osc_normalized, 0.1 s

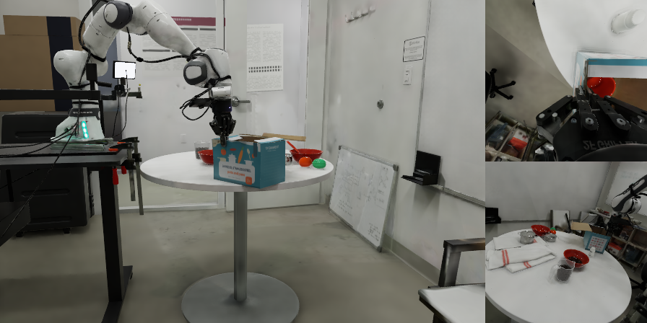R 587 -414 147, 6 -7 -100, 74 67 0, 4. Camera 435 -1759 321, 16 97 -18, 99 -16 0

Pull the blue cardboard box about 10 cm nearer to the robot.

[0.000, 0.000, 0.000, 0.000, 0.000, 0.000, 1.00]
